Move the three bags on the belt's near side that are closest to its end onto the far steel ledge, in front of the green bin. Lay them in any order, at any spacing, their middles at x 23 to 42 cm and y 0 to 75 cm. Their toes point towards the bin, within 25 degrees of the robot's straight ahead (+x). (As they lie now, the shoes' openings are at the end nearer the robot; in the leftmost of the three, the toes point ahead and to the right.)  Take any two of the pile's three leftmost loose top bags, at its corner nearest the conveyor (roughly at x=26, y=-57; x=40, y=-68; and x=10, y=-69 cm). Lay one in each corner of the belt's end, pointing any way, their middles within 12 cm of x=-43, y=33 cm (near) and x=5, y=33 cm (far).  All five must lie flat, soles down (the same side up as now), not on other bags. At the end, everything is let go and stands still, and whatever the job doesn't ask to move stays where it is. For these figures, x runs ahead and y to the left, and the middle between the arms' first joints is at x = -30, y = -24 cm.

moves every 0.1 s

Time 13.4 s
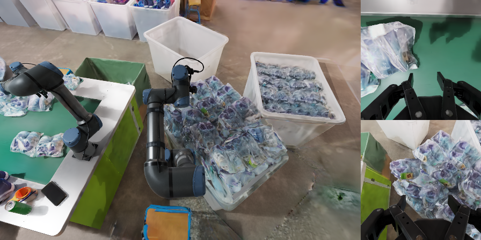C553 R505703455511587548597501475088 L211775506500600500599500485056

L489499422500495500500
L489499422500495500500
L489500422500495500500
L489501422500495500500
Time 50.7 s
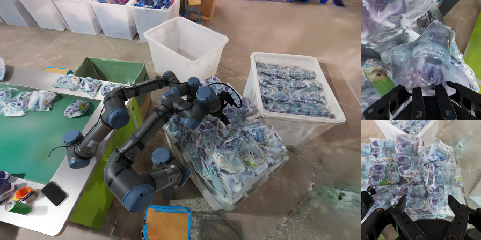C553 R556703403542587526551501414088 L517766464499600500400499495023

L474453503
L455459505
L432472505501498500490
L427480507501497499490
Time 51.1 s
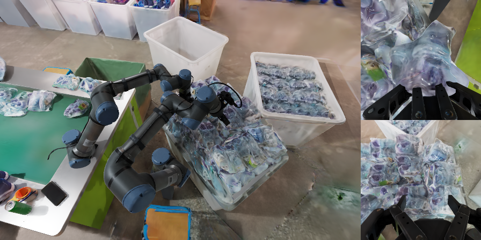C553 R556703403542587526551501414088 L500754465499600500400499493023

L420491507500493499490
L420495508500491499490
L420499506500487500490
L421500507501486500490
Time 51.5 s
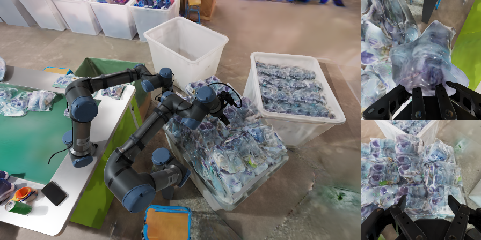C553 R556703403542587526551501414088 L471753468499600500402499481023

L421501507500485499490
L420502508500484499490
L420501507500482499490
L421501507501481500490
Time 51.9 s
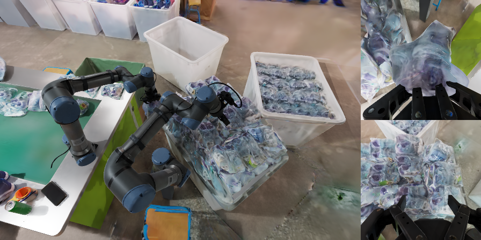C553 R556703403542587526551501414088 L442755470500600500408500461023

L421501507501480500490
L421502507500480500490
L420502507500478500490
L421502507500478499490
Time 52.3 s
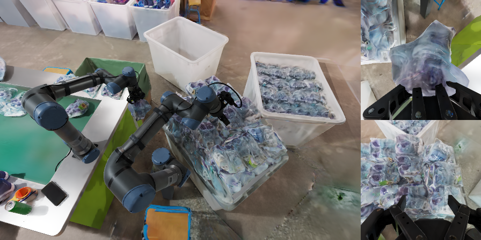C553 R556703403542587526551501414088 L414756472500600500421500439023

L420502507501476499490
L420502507500476499490
L420502507500475500490
L420503507500475500490
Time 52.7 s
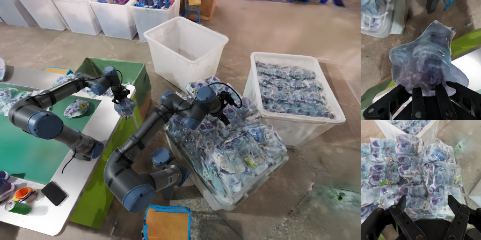C553 R556703403542587526551501414088 L385757475500600500443500418023

L421503507500474500490
L420503507500474500490
L420503507500473500490
L420503506501474500490
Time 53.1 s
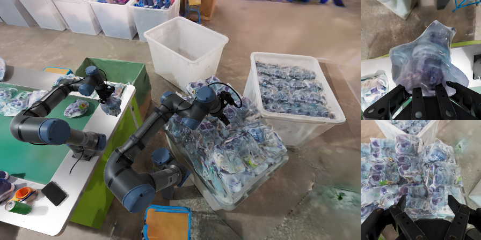C553 R556703403542587526551501414088 L356758478500600500473500404023

L421503506500473500490
L421503506500473500490
L421504506500473500490
L420504505500473500490
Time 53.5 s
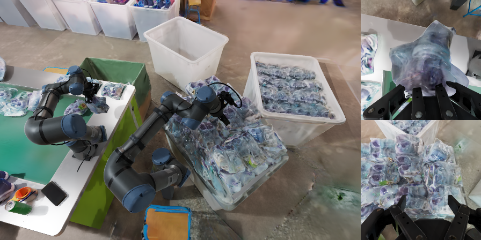C553 R556703403542587526551501414088 L327760480500600500507500400023

L420503500500473500490
L420503495500473500490
L422503486500474500490
L423504481500474500490
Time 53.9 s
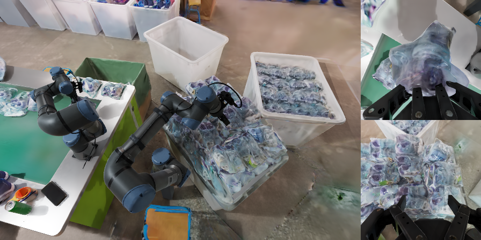C553 R556703403542587526551501414088 L298761477500600500539500408023

L425504473500474500490
L427504468500475500490
L432504459500475500490
L435504454500476500490
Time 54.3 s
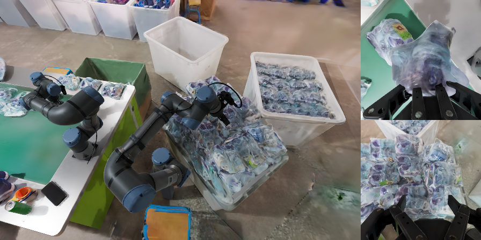C553 R556703403542587526551501414088 L272762465501600500566500425023

L440504447500476500490
L444503444500477500490
L451504438500478500490
L455504434500479500490
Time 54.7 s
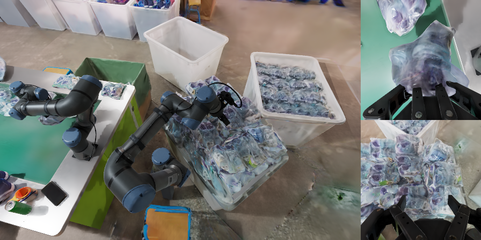C553 R556703403542587526551501414088 L253764444501600500585499447023

L463505429500480500490
L468505427500481500490
L477509425500482500490
L482511424500483501490
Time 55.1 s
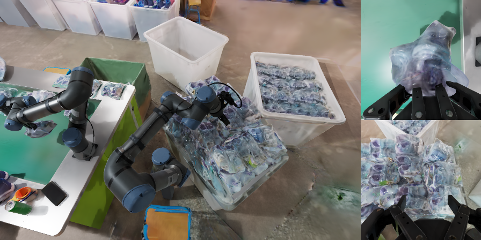C553 R556703403542587526551501414088 L242766418501600500595499469023

L491519423500484500490
L496523424500486500490
L503536430500488500490
L507544436500489500490
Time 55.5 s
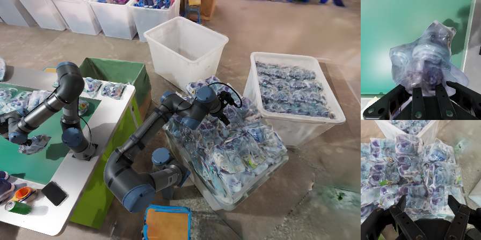C553 R556703403542587526551501414088 L241776391500600500599500486023

L509553455500492500490
L507555469500494500490
L504549487
L502541493
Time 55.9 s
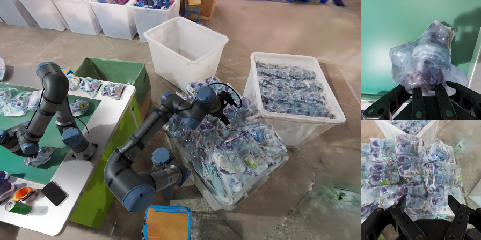C553 R556703403542587526551501414088 L243795380500600500600500493023

L500526499
L500517500
L500508500500501500532
L500505501500501500532
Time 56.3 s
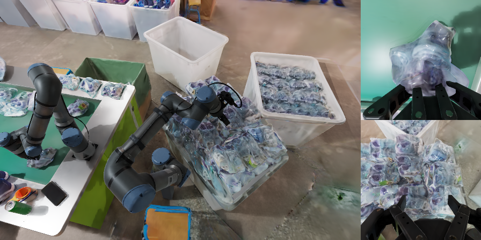C553 R556703403542587526551501414088 L243801380500600500600500492027

L500502500500501500532
L500500500500500500523
L500500500500500500512
hold
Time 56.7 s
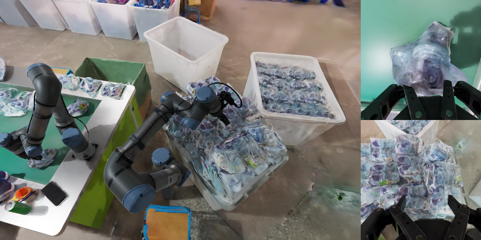C553 R556703403542587526551501414088 L243801380500600500600500492055

hold
L500492500
L500485500
L499464500
L499450500
